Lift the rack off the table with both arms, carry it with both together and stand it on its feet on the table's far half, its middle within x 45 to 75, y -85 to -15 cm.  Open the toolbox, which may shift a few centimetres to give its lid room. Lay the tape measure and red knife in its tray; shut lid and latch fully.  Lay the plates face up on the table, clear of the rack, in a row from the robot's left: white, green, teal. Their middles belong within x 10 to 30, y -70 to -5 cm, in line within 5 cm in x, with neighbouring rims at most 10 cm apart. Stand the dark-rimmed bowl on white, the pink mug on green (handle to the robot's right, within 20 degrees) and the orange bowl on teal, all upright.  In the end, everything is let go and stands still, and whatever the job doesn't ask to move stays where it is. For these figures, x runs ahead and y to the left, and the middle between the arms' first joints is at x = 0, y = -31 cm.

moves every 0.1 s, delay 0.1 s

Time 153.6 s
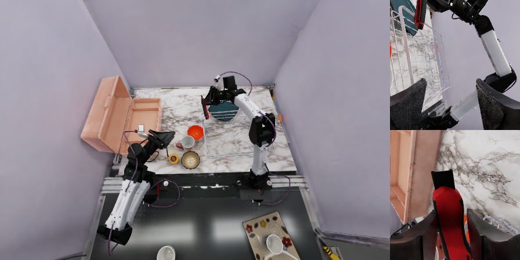C561 R505694405416547529555576536033 L466670344552496585518403484063

R469439467504489520490 L501507505
R466440462502487521490 L501508505
R473440468504488518490 L501508505
R471440465503487519490 L501508505
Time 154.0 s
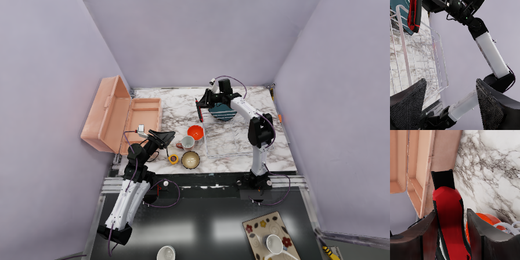C561 R496693399410539521544583534033 L466670344552495585517403484063

R474442466502488519490 L501507504
R471445462499486520490 L501505503
R465445456498483520490 L500502501
R467444458499483520490
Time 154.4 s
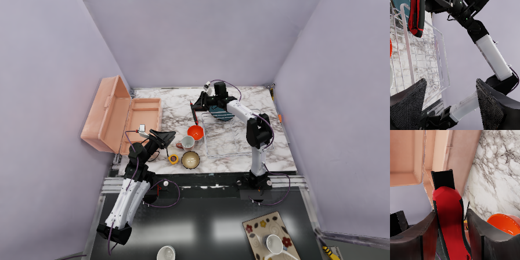C561 R488691392405530512533590530033 L467672345553497585518403486063

R466448458497482519490
R467455458495481517490
R471461462494482515490
R472464463494482513490
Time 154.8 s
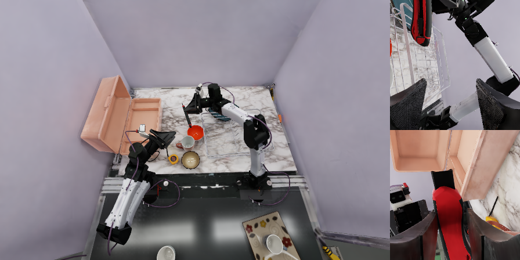C561 R477684381402518498517595526033 L467672345553497585518403486063

R476463466494483512490
R480458470496484511490
R483453473498485511490
R488452479501488510490
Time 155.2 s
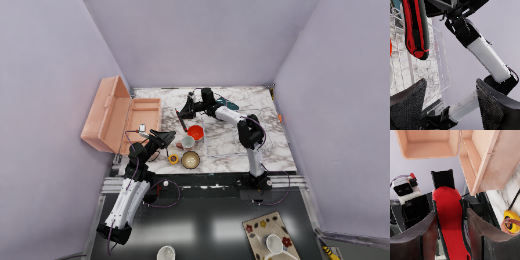C561 R470685374402513486511598516033 L467672345553497585518403486063

R491453481502489510490
R494456482502490509490
R495458484503490508490
R495460483503491508490
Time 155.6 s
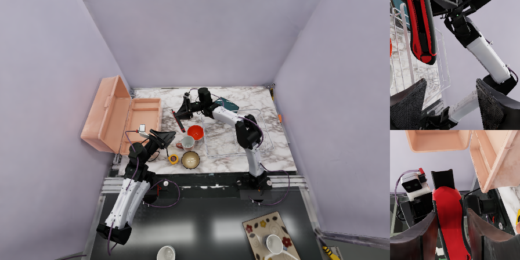C561 R467682371402510481507599513033 L467672345552497585518403486063

R495460483503491507490
R496461483503491507490
R496462484503491507490
R498464486503492507490
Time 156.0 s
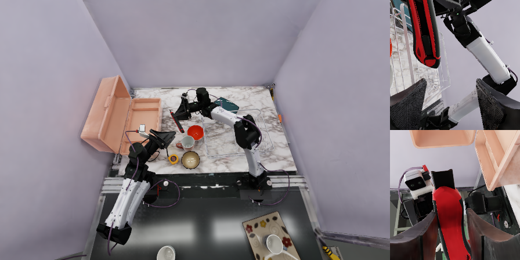C561 R465680369403508477506599511033 L467672345552497585518403486063

R500465488504493507490
R502465490505494507490
R502465491506495507490
R502465491506495506490
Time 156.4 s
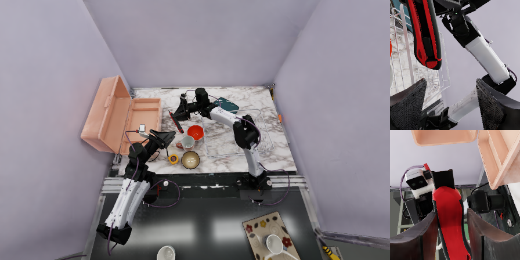C561 R464680368403507476505599509033 L467672345552497585518403485063

R503465491506495506490
R503468491505495506490
R503476492504496504490
R503484494502498502490
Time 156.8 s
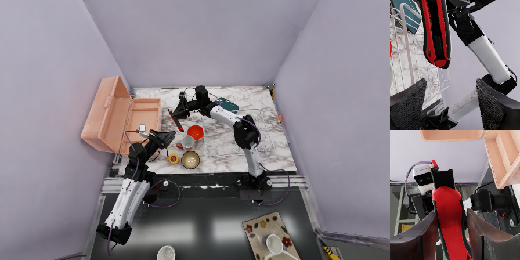C561 R464675367404504472501599513033 L467672345552497585518403485063

R502486496
R502489498
R502490498
R502492499
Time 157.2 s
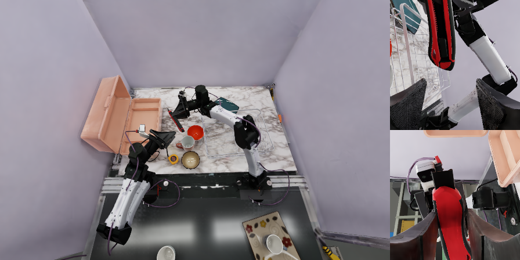C561 R465673366404503471499599514033 L467672345552497585518403485063

R501495500
hold
R499504502
R499506502
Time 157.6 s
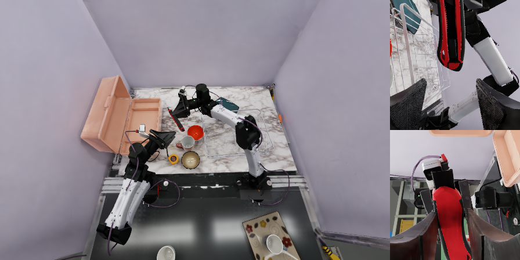C561 R465670365404503471499599515033 L467672345552497585518403485063

R499505502
R499504502
R499504502
R499504502
R499504502
R499504501
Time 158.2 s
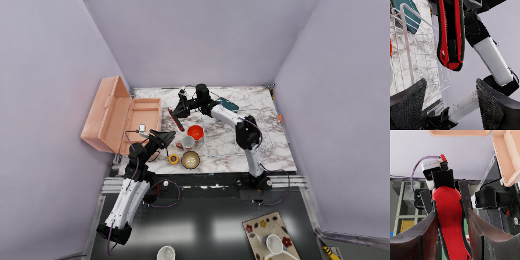C561 R465670365404503471499599514033 L467672345552497585518403485063

R499504501 L504500505500498500500
R499504501 L508500509500496500500
R500504501 L512500514500494501500
R500503500 L512500519501492501500
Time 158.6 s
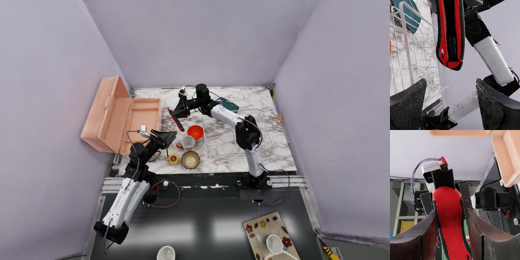C561 R465670366404503471499599514033 L470673346553498585518403487063

R500503500 L509497525502489500500
R500503500 L507493526504488499500
R500503500 L504491521505490499500
R500503500 L503489519505492498500
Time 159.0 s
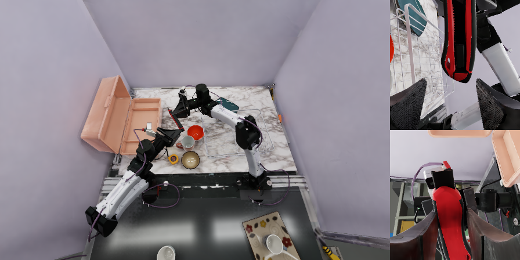C561 R465670366404503471499599514033 L474675350549502587521403490063

R500503500 L501487516505494498500
R500503500 L503488515505496498500
R500503500 L504489511504498498500
R500503500 L504487509505499498500
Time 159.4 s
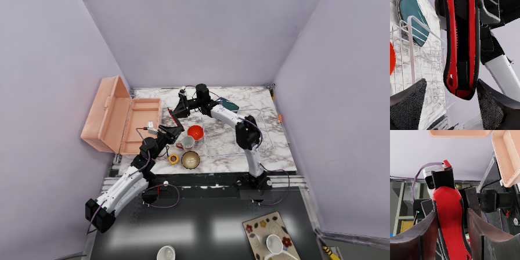C561 R465670366404503471499599514033 L474675355544501590522403491063

R500503500 L505486508505500497500
R500503500 L505486509505500498500
R500503500 L505487509504500498500
R500503500 L504486506504500498500
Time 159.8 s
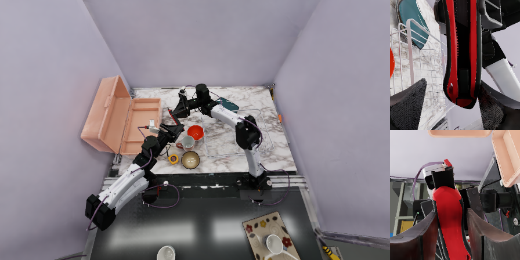C561 R465670366404503471499599514033 L476676357543501590522403490063

R500502500 L502485503504500498500
L501484501504500498500
L501485502504500498500
L501486501503500498460
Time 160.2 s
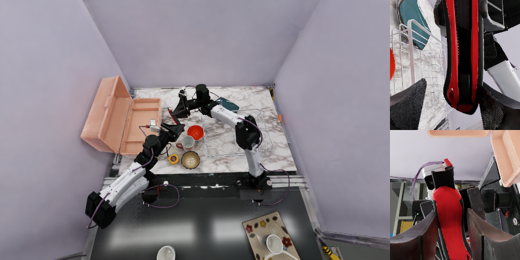C561 R465671366404504472499599514033 L476676358543501590523403491063

L501486502503500498460
L501489501502500499460
L500495501501500500462
L500493501501500499462
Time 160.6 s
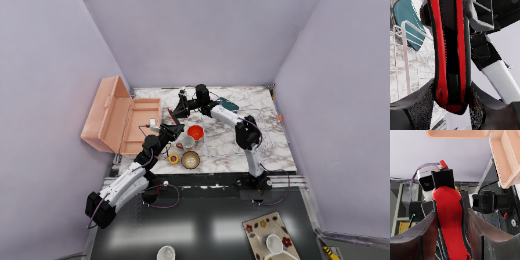C561 R465671366404504472499599515033 L477674358544499590521403488039

L500493501501500499462
L501494500
L500494500
L500496500
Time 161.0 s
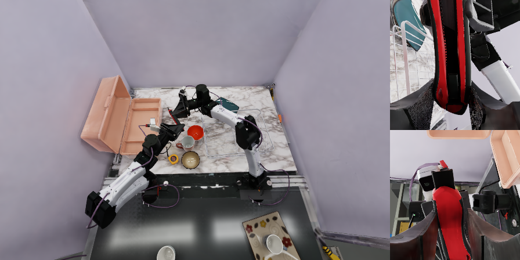C561 R465671366404503472499599515033 L477673358544499590521403489039

L500498500
L500498500
L500497500
L500498500
L500498500
L500498500
L500498500
L500498500
L500498500
L500498500
R500500499500499500532 L500498500
R500500499500499500532 L500498500
R500500499500499500530 L500498500
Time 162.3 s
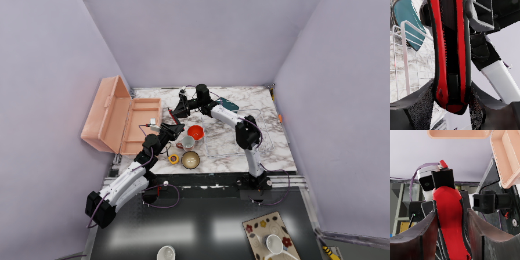C561 R466671365405503470499599513061 L477673358544498590521403488039

R498500504
R497499507502504501500
R497500507502504501500
R497500507502504501500
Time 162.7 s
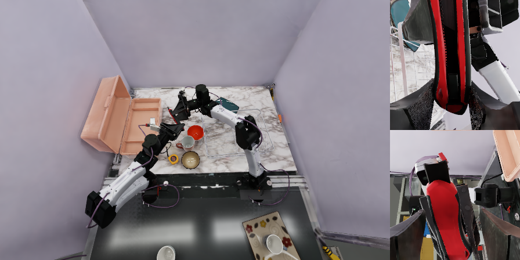C561 R466671364405503468499599513064 L477672358544497590520403487039

R510499510502504501500
R523498513502503501500 L500502500
R534498514
R543498513
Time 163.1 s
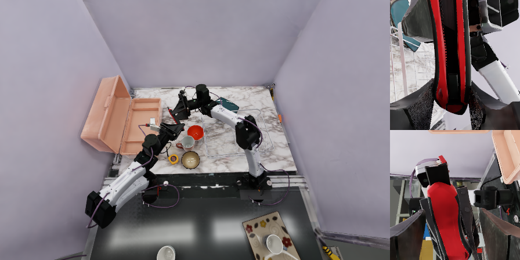C561 R467671366405503470499599513064 L477672358544497590520403487039

R536496507 L494505504499500506490
R525490498503499502500 L488509509498501512490
R514486490504497502500 L479514514497502520490
R510487487503497502500 L476519516495505526490
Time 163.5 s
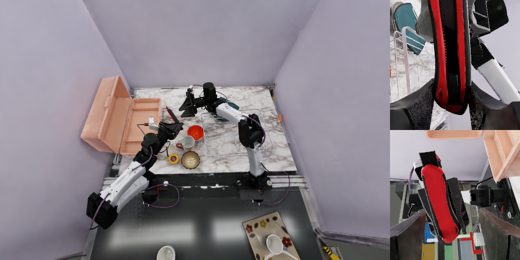C561 R475674373404504474501599512064 L474672361541499591524404488039

R509489488503497502500 L477526512493509529490
R508490488502497501500 L478530509490511531490
R507489490502498501500 L479533505489512531490
R505492494 L478533503488513531490
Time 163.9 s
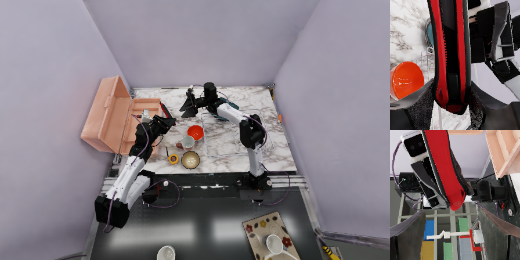C561 R476672370404503472499599513064 L464674368539514591546412494039

R503498497 L476532501487513531490
R501505501 L473532501486512530490
R499508502 L471532499484512530490
R499507503 L470533497483511529490
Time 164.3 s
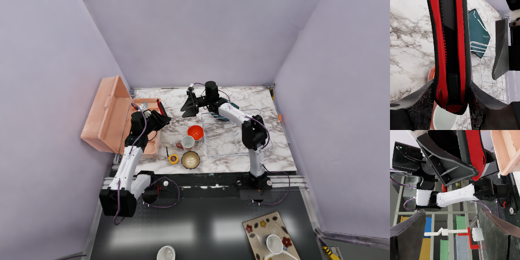C561 R477669368404502471498599516064 L456679374537534586568427500039

R498506502 L469533494482511528490
R498506503 L467533492481510527490
R498505502 L465532491480510526490
R499505503 L463531490479508526490
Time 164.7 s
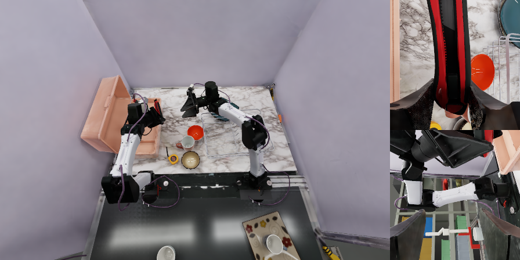C561 R477669368404503471498599515064 L447685377531554578584447504039

R499505503 L461531488478508525490
R499505503 L460530486477507525490
R498505502 L459530484476507524490
R498505502 L459528482475507524490
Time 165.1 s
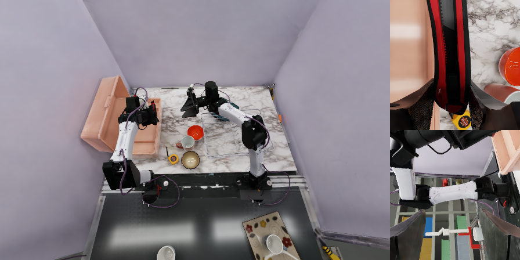C561 R477669368404503471498599515064 L437691379520572566595468506039

R498504502 L459528479474507522490
R499503502 L459527477473506521490
R499501502 L467533477477505517490
L476537477481504512490
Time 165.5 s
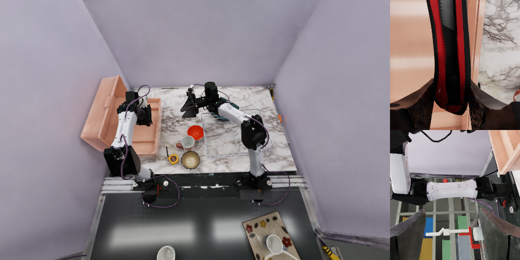C561 R477670369404503471499599514064 L427698380506586551599489506039

L486534477485503508490
L492535478488502504490
L495535481490502502490
L497533485492502501490
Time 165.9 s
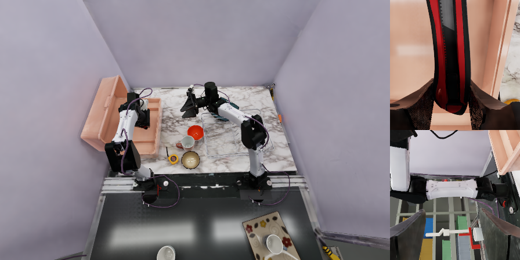C561 R477670369404503471499599514064 L423705377500590543600498505039

L498528487493501500490
L498525488494501500490
L498523488494501500490
L498524486494501500490
